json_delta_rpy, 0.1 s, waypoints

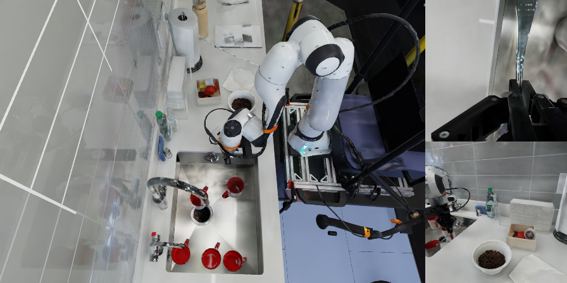R 389 124 29, 4 -11 -99, -15 98 -11, 8. Camera 419 673 1262, 3 -45 -89, -100 -7 0

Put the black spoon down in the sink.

{"arm": {"position": {"x": 4.4, "y": 32.3, "z": -49.7}, "rotation": {"roll": 0.8, "pitch": 0.7, "yaw": -0.4}, "grip": 0.00}}
